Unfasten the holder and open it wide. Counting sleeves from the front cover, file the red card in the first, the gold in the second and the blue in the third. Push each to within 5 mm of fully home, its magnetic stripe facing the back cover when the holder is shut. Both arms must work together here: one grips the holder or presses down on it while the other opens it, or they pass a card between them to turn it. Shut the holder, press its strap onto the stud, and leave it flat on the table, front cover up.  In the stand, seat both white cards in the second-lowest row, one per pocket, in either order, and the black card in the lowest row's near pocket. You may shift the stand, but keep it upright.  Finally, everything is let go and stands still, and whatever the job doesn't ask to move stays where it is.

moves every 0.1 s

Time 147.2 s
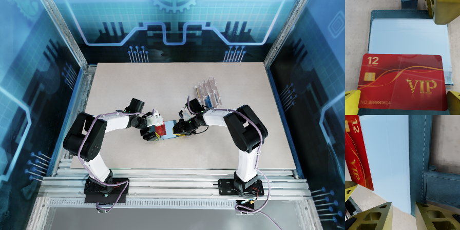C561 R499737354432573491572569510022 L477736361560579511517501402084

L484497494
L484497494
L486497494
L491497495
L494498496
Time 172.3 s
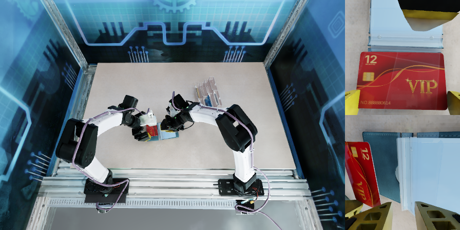C561 R485732357438578493578562510022 L467732359549587509517501401084

R509512493498500497500
R508510494
R506507496
R507507496499501497500
R507507496499501497500
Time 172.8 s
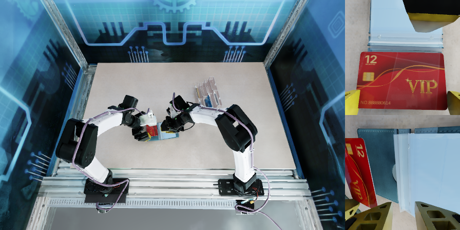C561 R485733356437577492577563511022 L467732359549587509517501401084

R507507496499501497500
R507506496498501496500
R508506496498501496500
R508506496498501495500
R511506496498501495500
R513506496498501496500
R515505497499501496500
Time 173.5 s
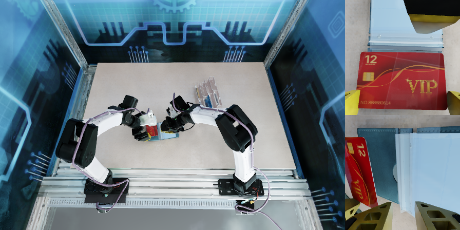C561 R485733356436577492576564512022 L467732359549587509517501401084

R517505496498501496500
R519505497498501495500
R520505497498501495500
R521504498498501495500
R522504498498502495500
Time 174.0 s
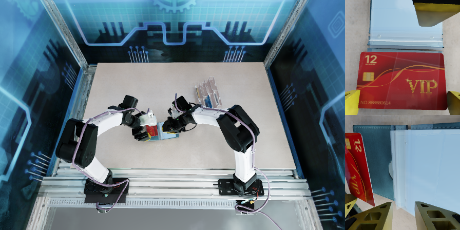C561 R487733355435576492575565513022 L467732359549587509517501401084

R519504498497502494500
R517504498498502494500
R514504498498502494500
R514504498498502494500
R514504498498502494500
R514504498498502494500
R514504498498502494500
R514504498497502494500
R514504498497502494500 L501503499
R514504498497502494500 L501507498500500502490
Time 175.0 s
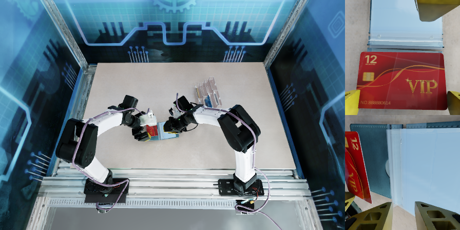C561 R488733355435576492575565514022 L467732359549587509517501401084

R514504498497502494500 L501511497
R514504499497503494500 L501513497499499504490
R514504498497503494500 L502511499500499503490
R513504498497503494500 L504509502
R513504498497503494500 L503508503
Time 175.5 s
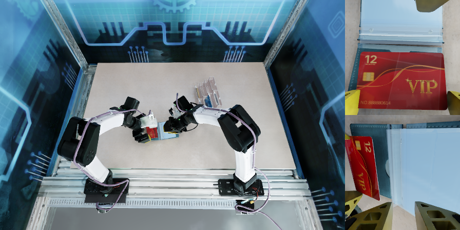C561 R488733355435576492575565514022 L466735357546588507517499401084

R514504499497503494500 L504508503
R514504498497503494500 L504508503
R513504498497503494500 L504506503
R513504498497503494500 L503504503
R514504498497503494500 L503503502
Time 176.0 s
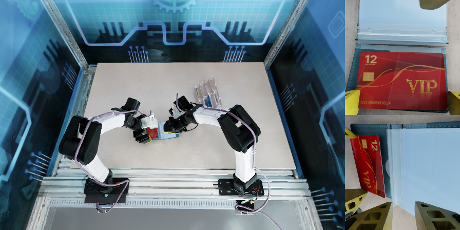C561 R488733355435576492575565514022 L467737358546588507517499401084

R514504499497503494500 L503503502
R513504499497503494500 L503503501
R513504498497503494500 L502503501
R513504498497503494500 L502502501
R513504498497503494500
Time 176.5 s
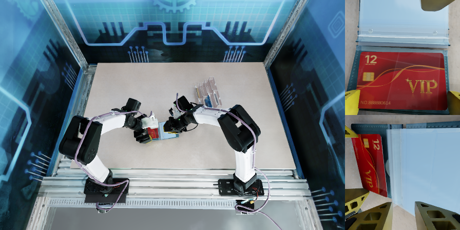C561 R488733355435576492575565514022 L467737358546588508517500402084

R513504498497503494500
R514504498497503494500
R514504498497503494500
R513504498497503494500
R513504498497503494500 L501500500
R513504498497503494500 L503500500500501500490
R513504499497503494500 L505500500
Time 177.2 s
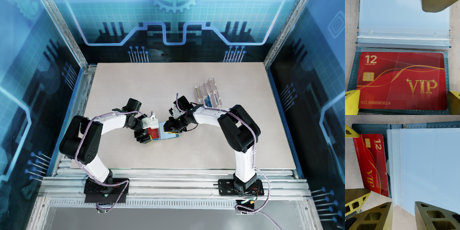C561 R488733355435576492575565514022 L468738358546589509517501402084

R513504498497503494500 L507500501500502500490
R513504498497503494500 L507499501
R513504498497503494500 L507498502
R513504499497503494500 L506496503
R514504498497503494500 L505495504
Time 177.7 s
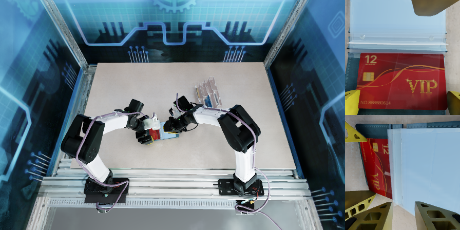C561 R488733355435576492575565514022 L469739357545589507516500401084

R514504498497503494500 L504495505
R514504498497503494500 L503495505
R513504498497503494500 L503495505
R513504498497503494500 L503494505
R513504499497503494500 L503494505
R513504499497503494500 L503494504
R513504499497503494500 L502496502
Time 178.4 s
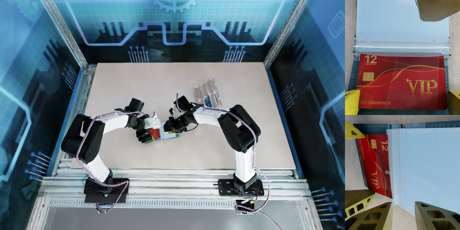C561 R488733355435576492575565513022 L470738358545589508516501401084

R513504499498503494500 L501498500
R512504498498502494500
R512504498498502495500
R512504498498502495500
R512504498498502495500
R512504498498502495500
R510504498498502495500 L502499498
R509504498498502495500 L504499498
R509504498498502495500 L506499498
R509504498498502495500 L506499499
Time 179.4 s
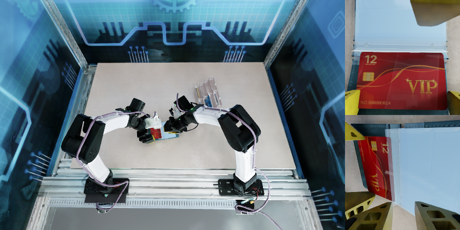C561 R488733355436576491575565513022 L471737358546589508516501401084

R509504498498502495500 L504499500
R509504498498502495500 L502500501
R509504498498502495500
R509504498498502495500
R509504498498502495500
R509504498498502495500
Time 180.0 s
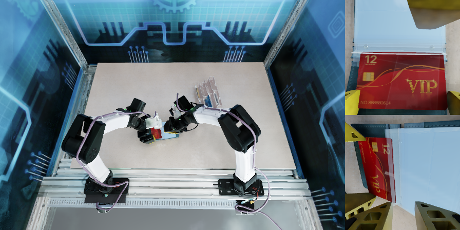C561 R488733355436576491575565513022 L472737358546589508516500401084

R509504498498502495500
R509504498498502495500
R509504498498502495500
R509504498498502495500
R509504498498502495500 L496500500
R509504498498502495500 L491500500
R509504498498502495500 L486500501
R509504498498502495500 L482500500
R511501499498503495500 L475494499
R514498500498504495500 L470488497
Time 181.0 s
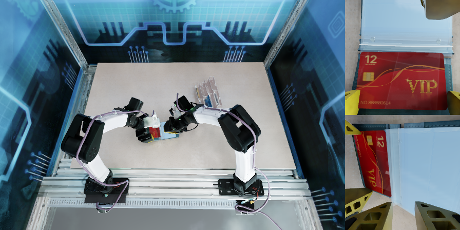C561 R489733355436576491575565513022 L468737359546589508517500401084

R516498499498504495500 L467484494
R516499499498504495500 L468480492
R514499499499504496500 L472480492501504500490
R510499499499503496500 L481485492501504500490
R509499500499503496500 L484487493501504500490
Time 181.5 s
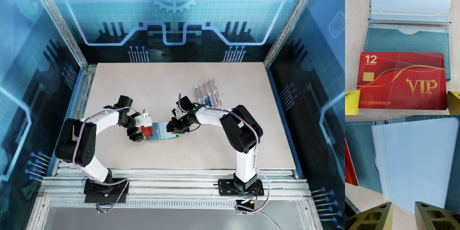C561 R492734355438578492577563510022 L459734358545589507517500401084

R505496501 L485487494501503499490
R505496501 L484485496
R505496501 L485485498502501499490
R505496501 L487485498503502499490
R505496501 L488486497502502499490
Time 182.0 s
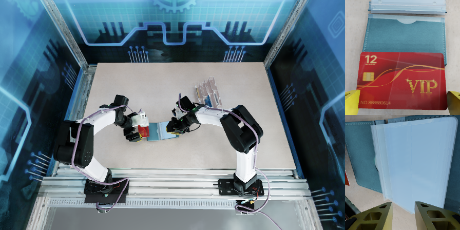C561 R492734355438578492578562510022 L455732358544589507516499401084

R504496501 L487486497502502499490
R503496502 L489487497
R500496502 L491488497
R499496503 L494489497
R497496503 L495490498
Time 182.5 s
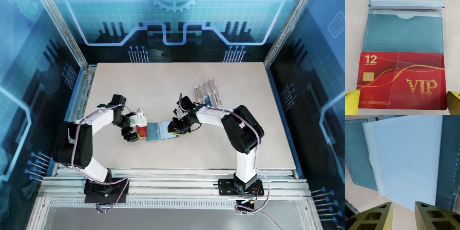C561 R494734354440580491579560508022 L454731357544590506515499401084

R497496503 L495490499503500498490
R497496503 L495490499503500498490
R497496503 L496492499
R497496503 L498497497
R497496503 L499501496
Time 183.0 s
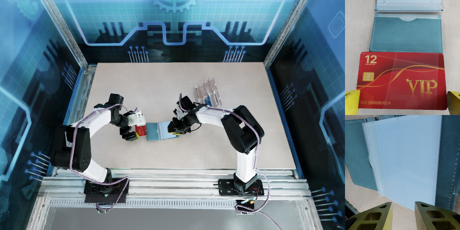C561 R494734354440580491580560508022 L453728358546588509515502401084

R497496503 L499502497
R497497503 L499502498
R497497503 L499502499
R497497503 L499502499
R497497503 L499502498
R497497503 L500502498
R498497502 L500502498
R498498501 L500502498
